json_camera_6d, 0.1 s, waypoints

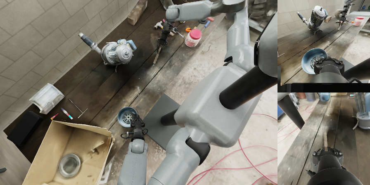R 173 -345 1054, -20 69 69, -92 -38 12, 18. L -11 157 861, -5 -48 88, 100 -6 3, 5. Camera 956, 0 -29 -96
{"right": {"position": [0.173, -0.345, 1.054], "rotation": [-0.350, 0.612, -0.709, -0.915, -0.384, 0.121], "gripper": 0.018}, "left": {"position": [-0.011, 0.157, 0.861], "rotation": [-0.040, -0.875, -0.483, 0.998, -0.059, 0.025], "gripper": 0.005}}

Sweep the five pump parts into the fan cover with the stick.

{"right": {"position": [0.150, -0.322, 1.046], "rotation": [-0.346, 0.612, -0.711, -0.916, -0.383, 0.117], "gripper": 0.000}, "left": {"position": [0.049, 0.171, 0.858], "rotation": [0.095, -0.871, -0.482, 0.991, 0.128, -0.036], "gripper": 0.000}}
